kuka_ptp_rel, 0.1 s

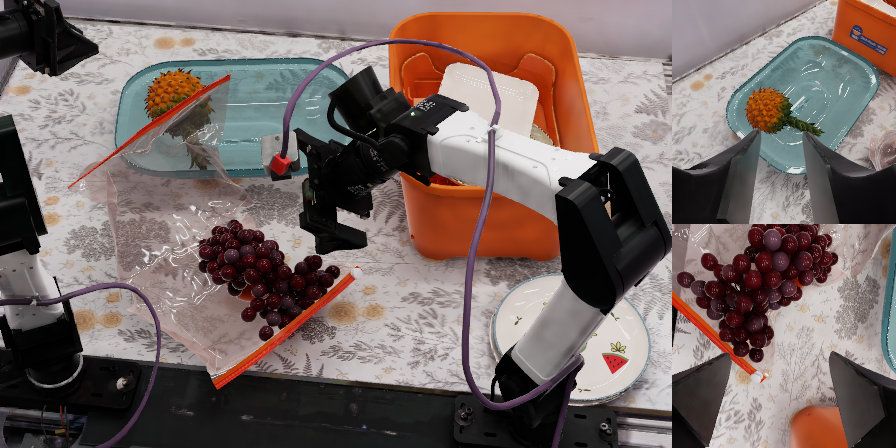R joints 51 77 62 -37 -25 -47, 178 -7 173, 2 69 -72, 95 21 23, 84. L joints 27 75 65 -18 66 26, 358 324 290, 74 -65 -19, -66 -75 2, 34. Camera -694 -139 1145, 66 8 -74, 12 -99 0

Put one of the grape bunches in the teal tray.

R: PTP_REL {A1 -0.25, A2 -0.12, A3 -0.16, A4 -0.36, A5 -0.23, A6 -0.51}
R: GRIP(84.1)
L: GRIP(32.8)
